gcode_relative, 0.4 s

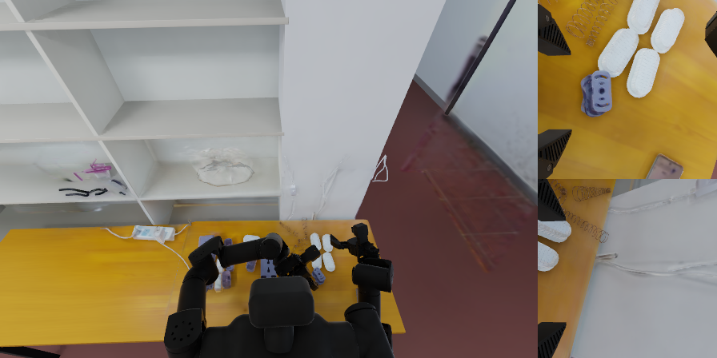R 488 -338 138, 80 23 -55, 28 -96 1, 108. L 308 -168 79, 18 -39 -90, -91 -41 -1, 85. Camera -107 20 1170, 68 -2 -73, -5 -100 -1

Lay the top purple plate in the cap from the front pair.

T2 G91 G1 X23.8 Y-53.3 Z-36.0 A-2.6 B-1.4 C2.3 S85.9
